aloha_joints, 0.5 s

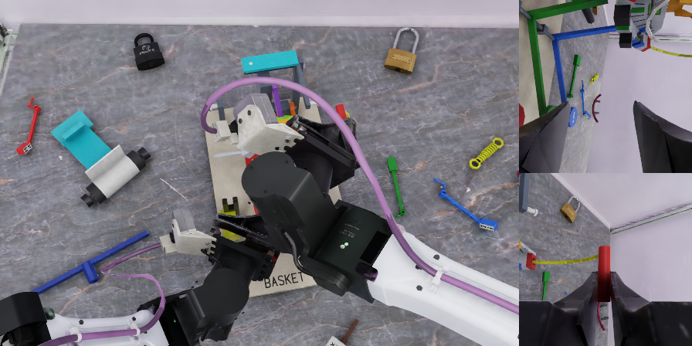R joints 55 90 68 -4 66 -35, 346 -94 284, 96 -22 -18, 3 -54 84, 11. L joints -63 93 27 51 -41 -94, 264 -18 141, 92 -34 -20, 15 -17 97, 60. Camera 5 6 868, 42 1 -91, 0 -100 -1
[-1.095, 1.627, 0.478, 0.883, -0.719, -1.639, 0.68, 0.953, 1.567, 1.188, -0.063, 1.151, -0.619, 0.13]

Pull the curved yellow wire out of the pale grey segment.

[-1.095, 1.627, 0.478, 0.883, -0.719, -1.639, 0.68, 0.947, 1.584, 1.180, -0.041, 1.121, -0.608, 0.00]
